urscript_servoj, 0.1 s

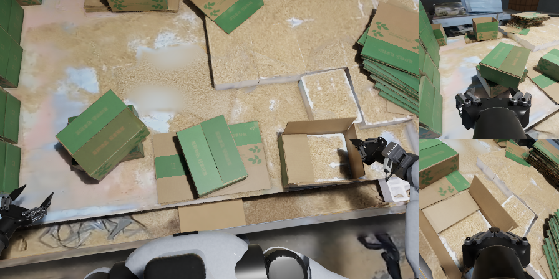R joints -150 29 119 101 32 -12 -63, 339 -568 210, 59 20 -78, 67 -66 34, 0. L joints 134 -52 -112 -123 -51 33 49, 299 452 245, 76 -30 -58, -38 -92 -2, 90. Camera 112 -58 1208, 28 -4 -96, -13 -99 0
servoj([-2.6194, 0.5006, 2.0841, 1.7639, 0.5591, -0.2075, -1.0929]) # right
rq_move(255) # right
servoj([2.3387, -0.9103, -1.9481, -2.1495, -0.8948, 0.5721, 0.8575]) # left
rq_move(0) # left

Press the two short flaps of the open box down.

servoj([-2.6288, 0.4730, 2.1132, 1.6731, 0.5376, -0.1789, -1.1370]) # right
